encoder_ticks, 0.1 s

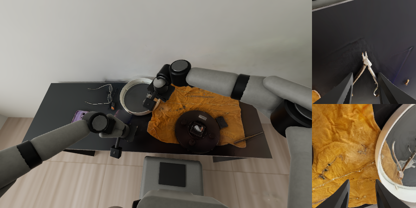R joints -86 18 -77 -91 -2 1 -79, 453 82 90, -2 -1 -100, 44 90 -2, 34. L joints -85 83 -100 -126 -69 -44 -30, 297 231 9, 14 -4 -99, 19 98 -1, 32. Torso joints 400. Base. Camera 158 42 631, 44 11 -89, 9 -99 -7
1069,2248,1172,1012,2024,2057,1155,34,1077,2997,915,612,1261,1543,1703,32,400,0,0,2048

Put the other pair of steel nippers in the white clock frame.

1028,2384,1124,874,2057,2113,1200,34,1077,2997,916,612,1261,1543,1703,0,400,0,0,2048
